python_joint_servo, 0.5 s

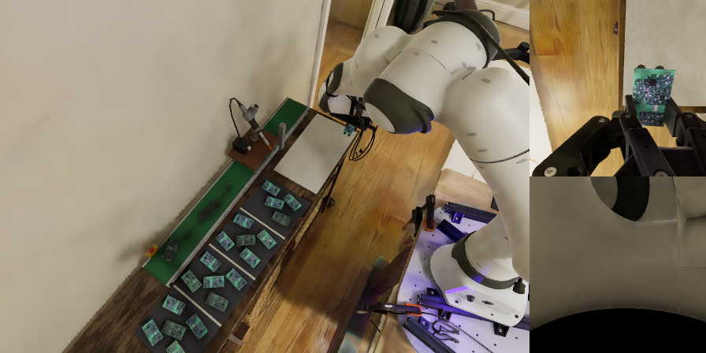R joints -1 53 -34 -113 53 156 21, 436 -394 84, -2 -15 -99, 100 -4 -2, 31. Camera 311 430 993, 27 -43 -86, -85 -53 0
arm.servo_j([-0.024, 0.933, -0.588, -1.976, 0.918, 2.730, 0.358])
arm.gripper.move(0.031)

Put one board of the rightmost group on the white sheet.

arm.servo_j([-0.088, 1.039, -0.539, -1.872, 0.958, 2.767, 0.330])
arm.gripper.move(0.000)
